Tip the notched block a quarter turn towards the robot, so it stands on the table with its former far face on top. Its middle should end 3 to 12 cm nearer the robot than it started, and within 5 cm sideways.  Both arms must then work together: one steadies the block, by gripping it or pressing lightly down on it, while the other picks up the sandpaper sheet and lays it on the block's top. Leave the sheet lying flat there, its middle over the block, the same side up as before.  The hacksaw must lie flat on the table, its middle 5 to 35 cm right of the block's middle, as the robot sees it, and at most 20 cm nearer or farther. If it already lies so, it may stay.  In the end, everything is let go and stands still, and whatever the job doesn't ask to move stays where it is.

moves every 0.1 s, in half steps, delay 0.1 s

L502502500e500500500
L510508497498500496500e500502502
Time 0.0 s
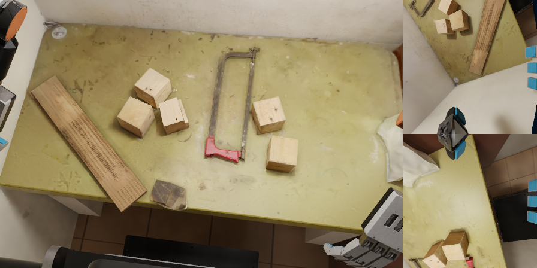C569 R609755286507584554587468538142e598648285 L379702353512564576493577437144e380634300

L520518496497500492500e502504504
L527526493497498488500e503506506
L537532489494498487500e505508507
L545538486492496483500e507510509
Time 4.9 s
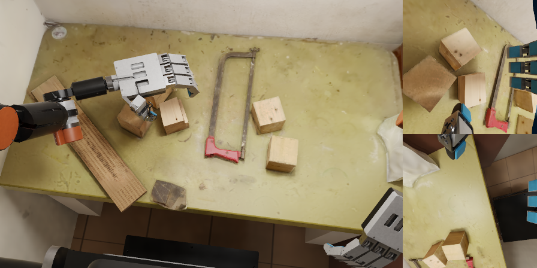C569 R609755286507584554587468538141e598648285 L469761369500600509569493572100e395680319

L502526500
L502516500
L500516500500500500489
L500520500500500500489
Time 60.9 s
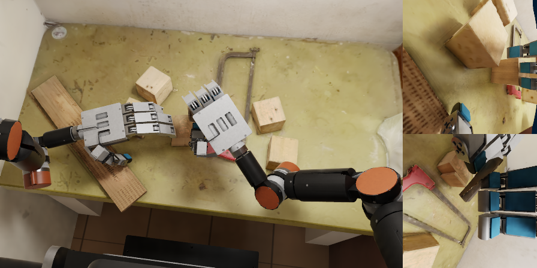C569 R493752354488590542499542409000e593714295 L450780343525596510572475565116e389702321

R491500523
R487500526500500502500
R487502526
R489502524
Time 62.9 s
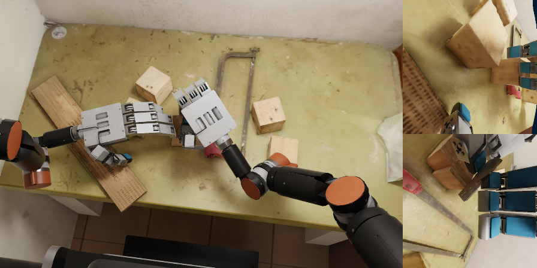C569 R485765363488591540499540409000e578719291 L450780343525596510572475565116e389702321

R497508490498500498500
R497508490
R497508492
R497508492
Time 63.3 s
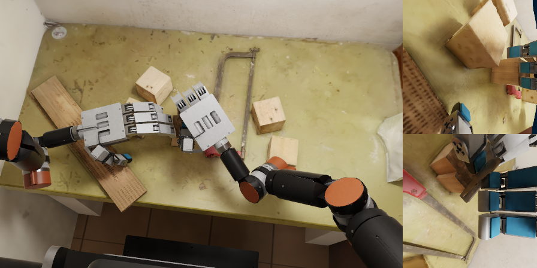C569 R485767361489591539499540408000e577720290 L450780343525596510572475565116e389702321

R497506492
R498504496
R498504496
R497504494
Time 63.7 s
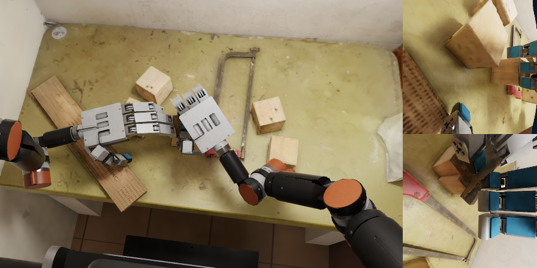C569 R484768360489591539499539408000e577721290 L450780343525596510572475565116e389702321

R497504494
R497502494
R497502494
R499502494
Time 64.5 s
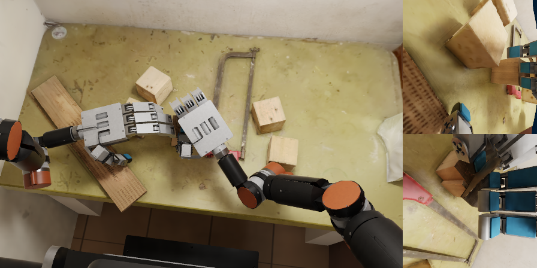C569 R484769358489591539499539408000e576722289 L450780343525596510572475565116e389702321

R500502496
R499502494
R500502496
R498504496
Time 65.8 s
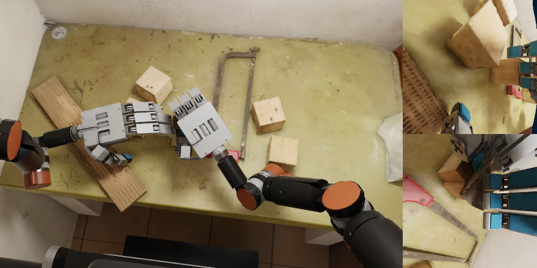C569 R483769357489591539499539408012e576722289 L450780343525596510572475565116e389702321

R513502478498500500521
R515500476498500500516
R513500478500500500508
R513500478500500500514
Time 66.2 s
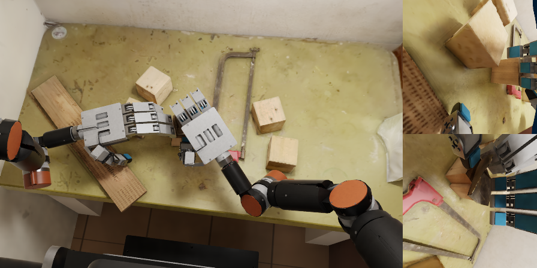C569 R486769352489591539499539408036e581723290 L450780343525596510572475565116e389702321

R513498476500500500513
R513498476500500500507
R511500478
R511498476500498500510e524510497
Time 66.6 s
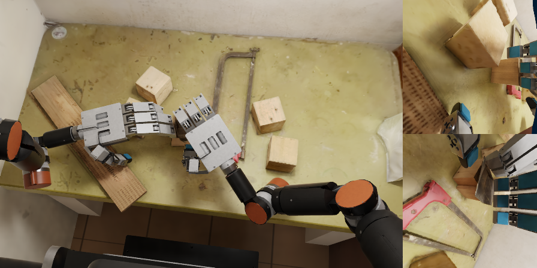C569 R489769347489591539499539408048e585723290 L450780343525596510572475565116e389702321

R513494476500498500510e526510497
R515494478498502500505
R513494476
R511496476
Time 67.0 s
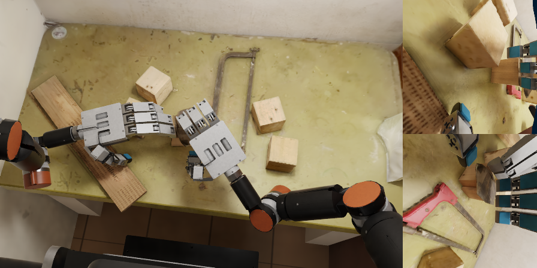C569 R492767342489591539499539408057e589725290 L450780343525596510572475565116e389702321

R511492478
R512488480
R514486480
R514484480
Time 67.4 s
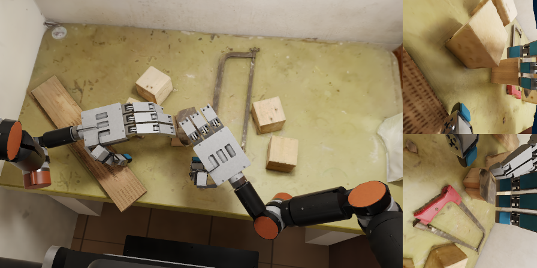C569 R494765337489591539499539408057e592724290 L450780343525596510572475565116e389702321

R514484482
R508490487
R508490487
R512486482
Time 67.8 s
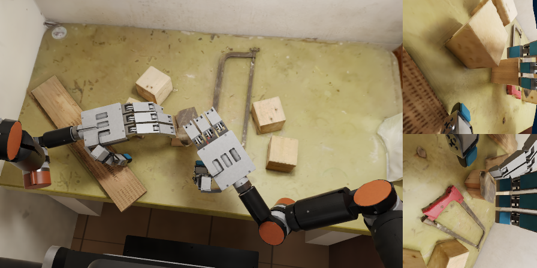C569 R496762334489591539499539408057e595724290 L450780343525596510572475565116e389702321

R514486482
R514486482
R514484480
R508490487
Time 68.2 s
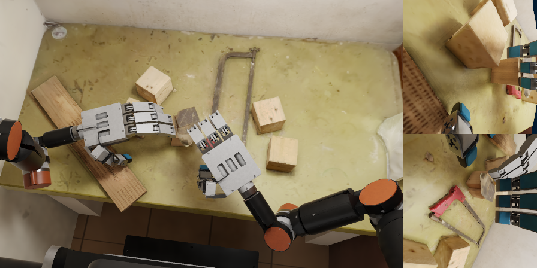C569 R499759330489591539499539408057e598723290 L450780343525596510572475565116e389702321

R503498496
hold
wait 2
R507494493 L498498500500500500512
R512492486 L496496500500500500512
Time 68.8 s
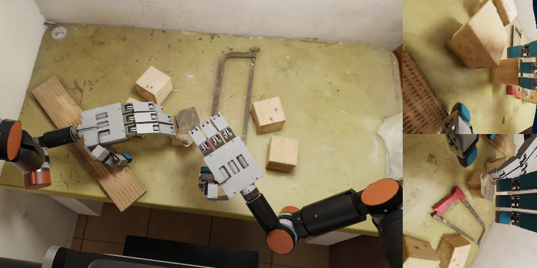C569 R500758328489592539499539408057e599722290 L450780343525596510572475565119e389702321

R512492486 L496494500
R511494489 L498494502500498498500
R509494489 L498490502501498496500
R509494489 L498488500
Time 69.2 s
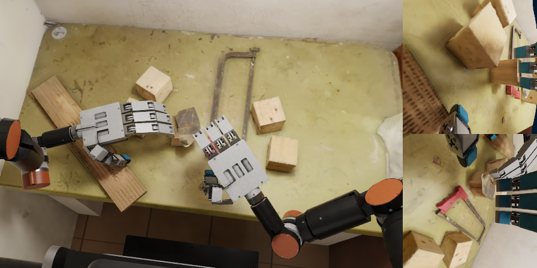C569 R503756326489592539499539408057e601722290 L449779343526596510571474565123e389702321

R509496491 L498488500
R509496493 L496490500500500498500
R507496493 L498492500
R505496493 L498492500502500498500
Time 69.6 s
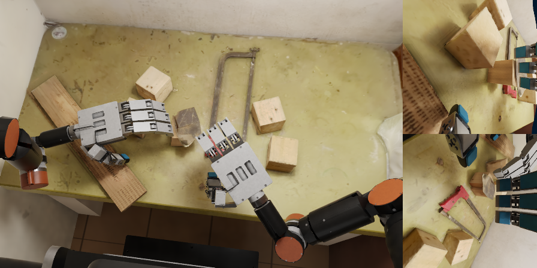C569 R504755324489592539499539408057e603722290 L449776343527596510571473565123e388700321

R505496493 L498492500
R505498495 L498494502500500498505
R503498496 L498494502500500498505
R503498496 L498494500
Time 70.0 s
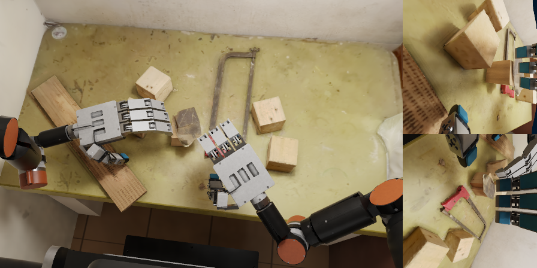C569 R505755323489592539499539408057e604722290 L449775343528595511571472565124e388700322

R503498496 L500494500
R503498496 L500494502500500498500
R504498498 L498494500
R504498498 L498494500
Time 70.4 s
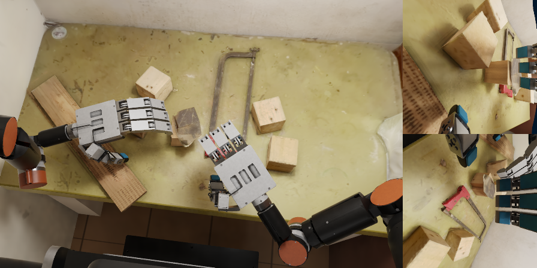C569 R506754322489592539499539408057e604722290 L449774343529595511570471565125e388700322

R503498496 L500494502502500498500
R503498496 L500496502
R504498498 L498496500
R504498498 L498494500
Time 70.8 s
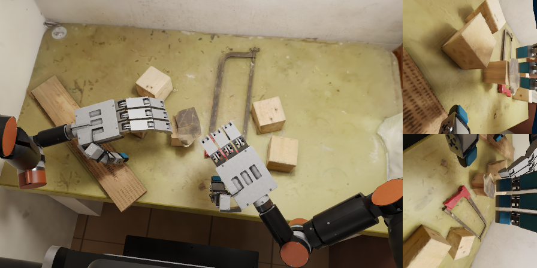C569 R507754321489592539499539408057e605722290 L449773343530595511570470565125e388699322

R504498498 L498494500
R502498498 L500496500500500498500
R501498496 L500496502
R503498496 L498496502
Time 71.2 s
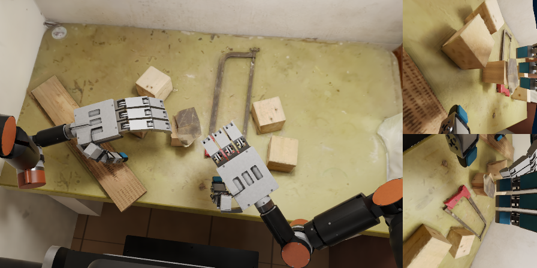C569 R507753320489592539499539408057e605721290 L449772343531594511570469565125e387699322

hold
hold
hold
hold
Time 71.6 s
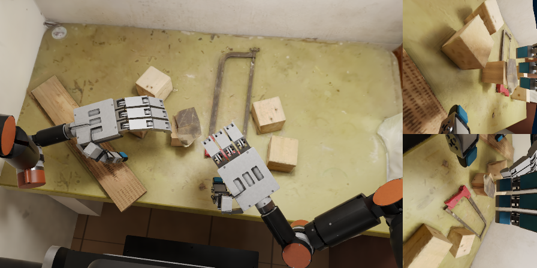C569 R508753320489592539499539408057e605721290 L449772343531594511570469565125e387699322

hold
hold
hold
hold
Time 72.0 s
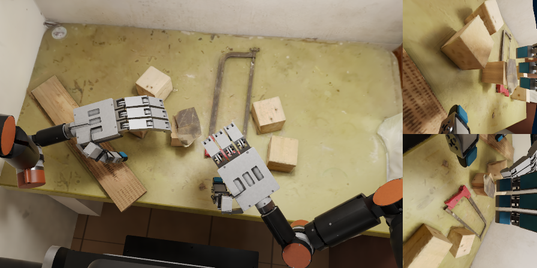C569 R508753320489592539499539408057e605721290 L449772343531594511570469565125e387699322

hold
hold
hold
hold
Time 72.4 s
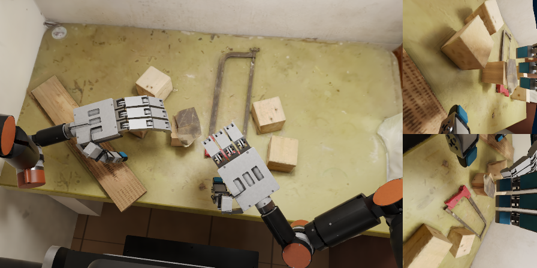C569 R508753320489592539499539408057e605721290 L449772343531594511570469565125e387699322

hold
hold
hold
hold
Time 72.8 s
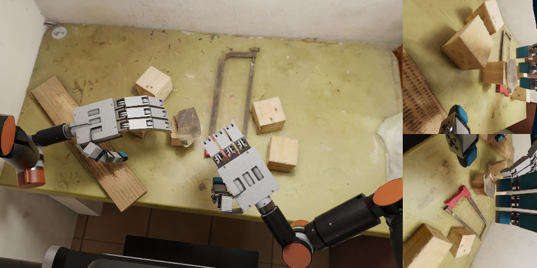C569 R508753320489592539499539408057e605721290 L449772343531594511570469565125e387699322

done
